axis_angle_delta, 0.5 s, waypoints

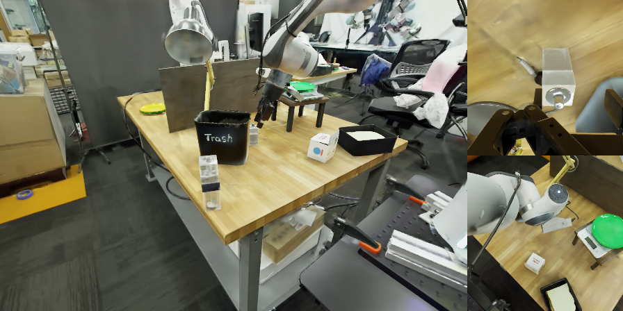R 676 -20 97, 20 32 -93, -84 55 1, 67. Camera 24 571 445, 71 -51 -49, -59 -81 -2

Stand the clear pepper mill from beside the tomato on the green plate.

position: 2.0 0.6 -3.3; rotation: -0.43 -0.83 -0.35 0.7; gripper: 6.7
